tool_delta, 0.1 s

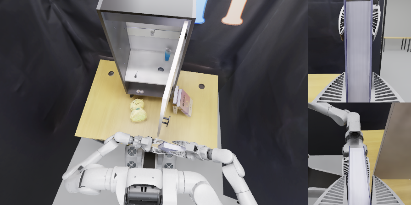R 133 1080 119, -72 65 22, 28 -1 96, 53. L 102 1171 122, 96 18 -19, -19 -1 -98, 52. Camera 1420, 1 93 37, 100 -1 0

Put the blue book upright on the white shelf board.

R500500500500500500467 L499501501500500501459
